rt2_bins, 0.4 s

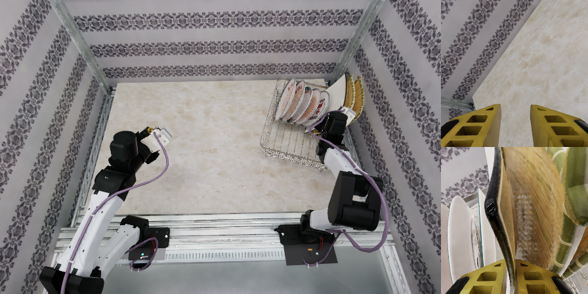R 403 -430 160, 82 -38 -42, -53 -79 -31, 4. L 289 229 257, 87 -23 -43, -47 -59 -65, 23. Camera -160 5 952, 49 0 -87, -2 -100 -1

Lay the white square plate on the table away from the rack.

0 127 116 164 124 124 130 255 128 128 128 128 128 128 193
